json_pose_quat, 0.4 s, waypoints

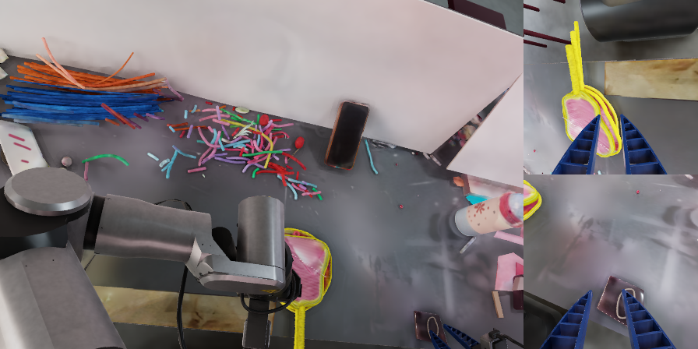R 155 -457 74, 66 23 -71, 40 -92 7, 38. L 191 -15 111, -13 -36 -92, 3 93 -37, 24. Camera 105 243 865, 40 -27 -88, 7 -95 32
{"right": {"position": [0.155, -0.457, 0.074], "rotation": [0.046, -0.904, -0.200, -0.375], "gripper": 0.038}, "left": {"position": [0.191, -0.015, 0.111], "rotation": [0.060, -0.024, -0.981, 0.185], "gripper": 0.024}}

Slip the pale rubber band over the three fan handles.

{"right": {"position": [0.154, -0.473, 0.065], "rotation": [0.013, -0.910, -0.109, -0.400], "gripper": 0.039}, "left": {"position": [0.203, 0.030, 0.122], "rotation": [0.061, -0.020, -0.981, 0.184]}}
